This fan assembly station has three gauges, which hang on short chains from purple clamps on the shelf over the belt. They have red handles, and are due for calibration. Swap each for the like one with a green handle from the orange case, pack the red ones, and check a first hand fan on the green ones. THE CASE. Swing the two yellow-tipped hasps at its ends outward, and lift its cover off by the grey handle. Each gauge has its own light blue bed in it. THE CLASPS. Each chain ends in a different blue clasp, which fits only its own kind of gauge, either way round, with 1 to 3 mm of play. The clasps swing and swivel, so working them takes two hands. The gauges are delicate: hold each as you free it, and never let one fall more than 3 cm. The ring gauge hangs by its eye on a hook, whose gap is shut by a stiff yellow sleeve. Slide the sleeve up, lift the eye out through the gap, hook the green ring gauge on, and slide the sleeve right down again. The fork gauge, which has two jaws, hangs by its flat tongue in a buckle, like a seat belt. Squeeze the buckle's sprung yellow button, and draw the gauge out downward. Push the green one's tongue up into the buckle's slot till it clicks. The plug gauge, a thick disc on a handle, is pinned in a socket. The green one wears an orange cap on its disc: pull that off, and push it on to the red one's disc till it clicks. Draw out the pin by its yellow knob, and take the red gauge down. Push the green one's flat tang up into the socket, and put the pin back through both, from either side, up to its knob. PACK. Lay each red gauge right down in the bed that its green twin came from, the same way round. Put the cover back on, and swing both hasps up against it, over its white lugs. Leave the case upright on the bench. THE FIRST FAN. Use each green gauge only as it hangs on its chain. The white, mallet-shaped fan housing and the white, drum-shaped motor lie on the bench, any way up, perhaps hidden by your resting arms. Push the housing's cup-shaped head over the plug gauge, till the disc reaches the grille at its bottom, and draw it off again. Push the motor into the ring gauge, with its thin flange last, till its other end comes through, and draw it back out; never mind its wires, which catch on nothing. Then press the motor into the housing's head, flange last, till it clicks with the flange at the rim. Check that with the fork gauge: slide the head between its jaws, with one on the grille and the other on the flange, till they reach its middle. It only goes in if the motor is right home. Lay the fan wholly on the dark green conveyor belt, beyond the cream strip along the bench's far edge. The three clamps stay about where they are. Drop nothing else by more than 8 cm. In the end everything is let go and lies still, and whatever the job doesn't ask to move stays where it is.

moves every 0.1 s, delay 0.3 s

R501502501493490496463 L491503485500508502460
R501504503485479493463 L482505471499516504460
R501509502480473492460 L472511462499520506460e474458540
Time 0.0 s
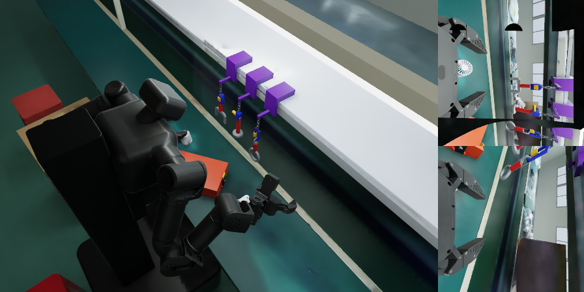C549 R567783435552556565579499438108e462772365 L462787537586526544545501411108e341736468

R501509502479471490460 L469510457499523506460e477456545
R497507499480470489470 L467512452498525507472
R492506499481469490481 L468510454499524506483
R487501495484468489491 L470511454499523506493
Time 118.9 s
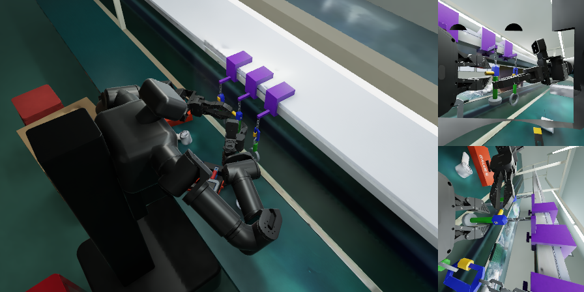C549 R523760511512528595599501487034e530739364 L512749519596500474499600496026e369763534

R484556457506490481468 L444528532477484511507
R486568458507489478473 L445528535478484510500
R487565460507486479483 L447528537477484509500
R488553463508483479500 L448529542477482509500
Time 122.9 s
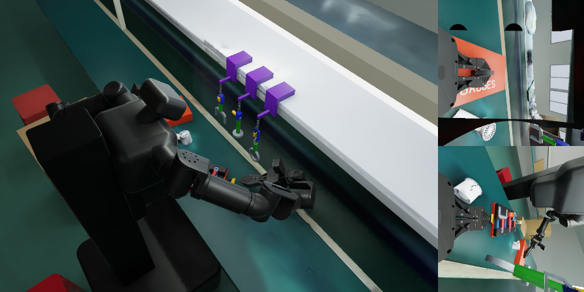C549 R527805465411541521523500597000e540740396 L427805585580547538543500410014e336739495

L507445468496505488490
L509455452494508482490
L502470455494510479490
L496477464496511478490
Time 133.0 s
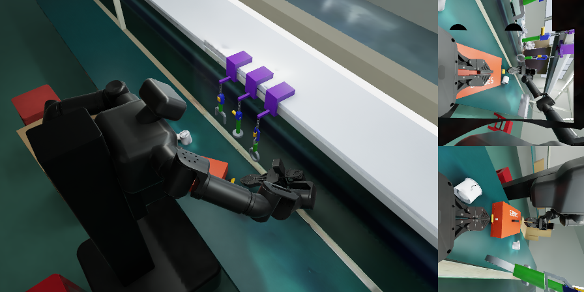C549 R527805465411541521523500597000e540740396 L462789485587536466465495406004e333731488

L445527516503498502500
L449532516505496504500
L461530511504497505500
L472527509503497506500
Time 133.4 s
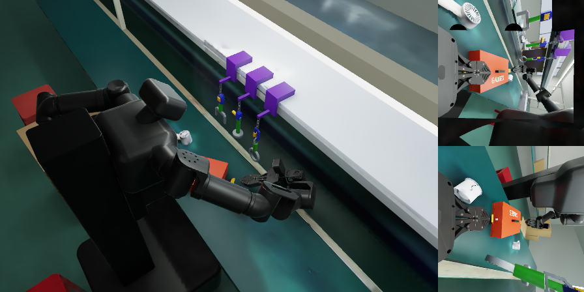C549 R527805465411541521523500597000e540740396 L439794493588532465464497407000e331722487

L486515505502498503500
L495506502
L499502501
L499502501
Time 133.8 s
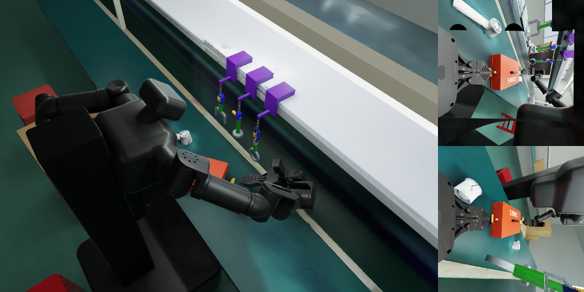C549 R527805465411541521523500597000e540740396 L425804497587539470468500405000e332721485

L499502501
hold
hold
hold
hold
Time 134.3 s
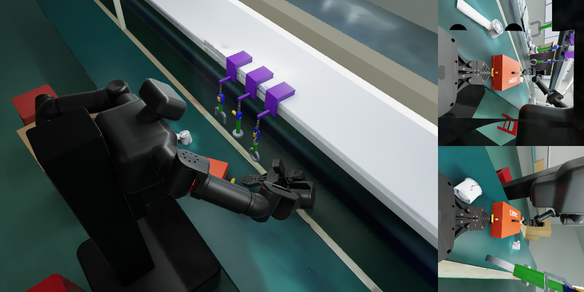C549 R527805465411541521523500597000e540741397 L424805497587539471468500405000e332722484

R495511501 L504512499
R490522503 L509524498500501501500
R482518504 L516518496
R479509505 L520508494
R480494504 L522492493
R482483505 L521481493
R483482506 L521481492
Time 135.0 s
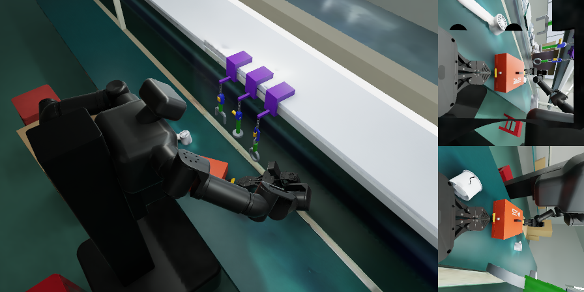C549 R521811467411541521523500597000e538743398 L428812496586541471468500405000e333728485

R481486506 L522485492
R485492504 L517490494e499497504
R492496502 L511494495e499498505
R495498501 L507497495
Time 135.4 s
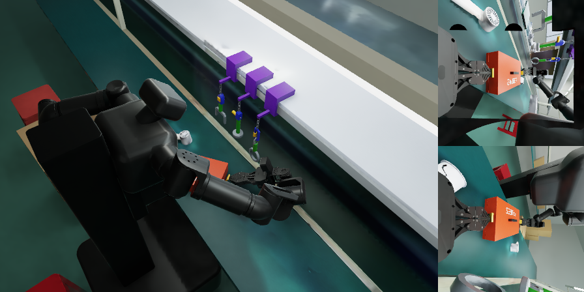C549 R513807469411541521523500597000e541738393 L437808494586541471468500405000e333727483

R494499501 L508497496
R497499501 L505497498
L503497499
L502498499
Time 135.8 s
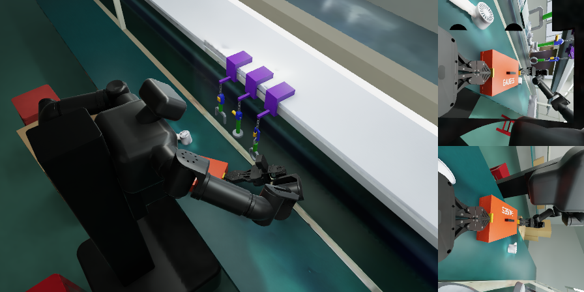C549 R509805471411541521523500597000e541736391 L441806492586541471468500405000e333727484

L502497499
L502497499
L502497499
L502498499
L502498499
R512492496500502501500 L491492509501500500500
R526485491500504501500 L480486518502501499500
R526484487501514498540 L494493539509505498540
R517484486502523498540 L513503557515508498540
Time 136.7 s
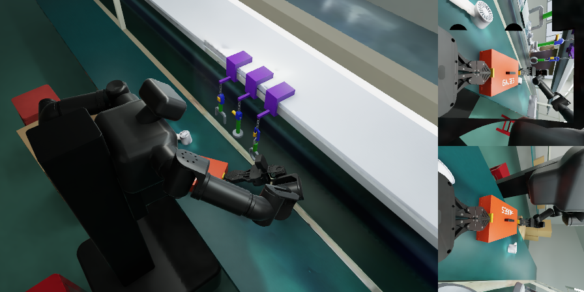C549 R510804470411540521523501597000e541735389 L441805493587541471468500405000e333727485

R511483479501525499540 L523503553518507501540
R510484479501525499535 L522504540519505505540
R510482481501525500523 L521497537509498514540
R510482480501525500513 L520492541500491522533
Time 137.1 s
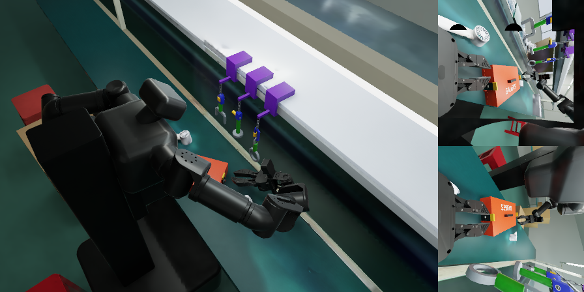C549 R518798466419541542546499589031e539729374 L441804509585544471461514409032e332728494

R510482480502526500505 L519488537497490525519
R511482480502526501500 L519487538497489525508
R510483479502525502500 L517487536497490523500
R510483479503525503500 L516488535498490522500e537522574
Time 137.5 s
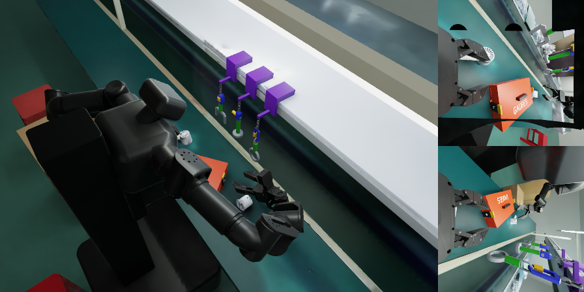C549 R524791460442540571576496565059e529718352 L448804526572566480464512408077e334730505

R508483479504525503500 L512490523501495512500e527513549
R508484478504525503500 L507492511502500503500e512503520
R507485478505525503500e480475489 L502498501
R507485478505525504500e485477494
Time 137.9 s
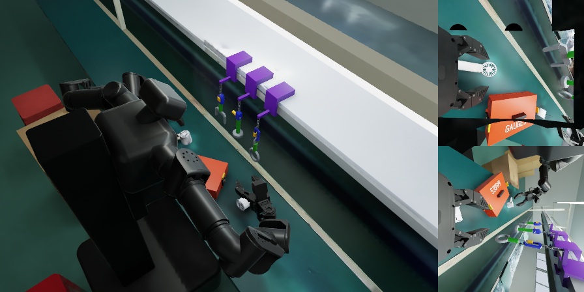C549 R529783452472535589595495532060e516708338 L453802539552584484476497403082e341736525

R503490480503520504500
R503490484503517503500
R501494491502509502500
R499499497
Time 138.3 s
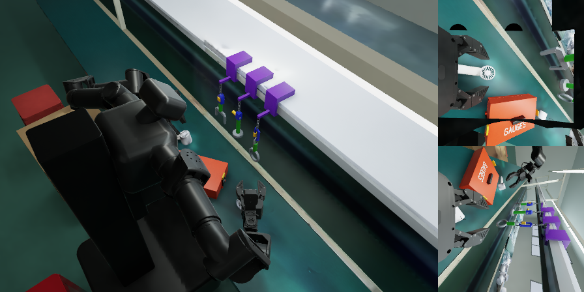C549 R534776444505528596600498495060e508699333 L454801540551584485476498403082e344737530

hold
hold
R486500516505501509500 L504513498
R473501532510502519500 L507526497
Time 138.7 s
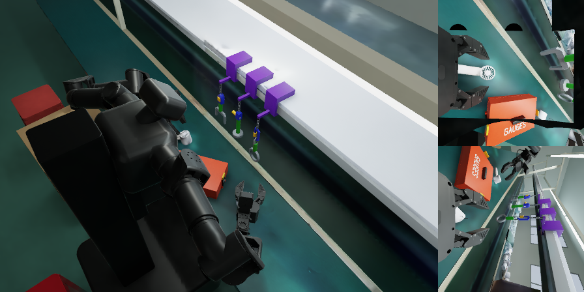C549 R535774441515526595599500484060e506698333 L454801540551585485476497403082e344737530

R460501544514501525495 L506529496
R457501548515501528495 L505526496
R455502550515500528500 L505524497
R455502549514499527500 L505523497
R455503549513498527500 L502513498500499501460
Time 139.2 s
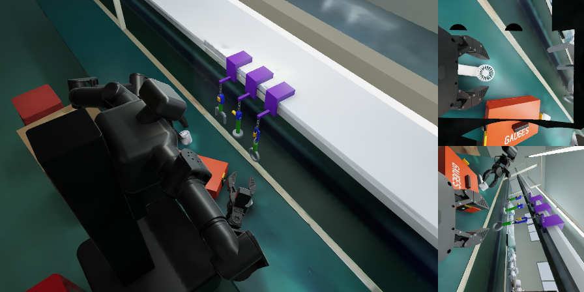C549 R522774457513513598592535484057e515711339 L458811539552584485475498403082e346738532

R455503549513498527500 L500504500500499501460
R455502549514498526500e495568543 L501500500500500500460
R455501549513499526500e482566541 L500500499500500500460
R457500547512500527500 L500488500500500500460
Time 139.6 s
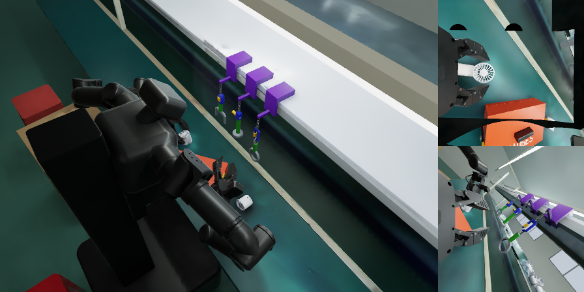C549 R507775475510499599574566493056e525732353 L459816539551585485476497403065e348739534

R456498547513500527500 L500476500500500500460
R464498539510500522500 L508464497492498498490
R470498531508500518500e467532525 L515460494484495496490
R486498516504500509500e478517508 L523464498479493494490
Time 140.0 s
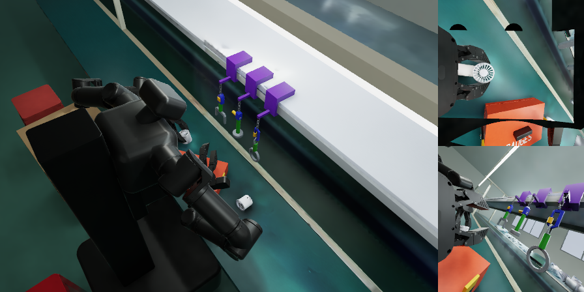C549 R490776494512485598544590508056e519757371 L458813539550585485476497403056e348740534

R496500504501501503500 L525472497475492494490
L526476497474491494490
L526476495473491494490
L525477495472491495490
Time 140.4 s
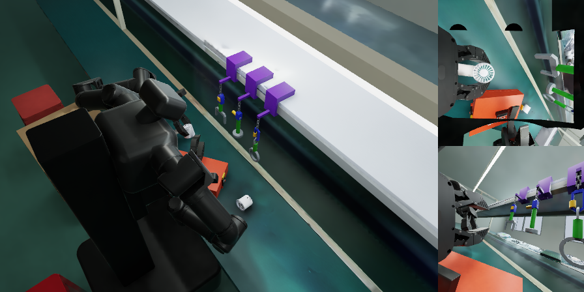C549 R480775504516480597525596516056e510769381 L465799535556575466482471406056e352745535

L525477495473491495490
L525477495473491494490e516517497
L525477494472491494490e513513497
L523481495473492496490
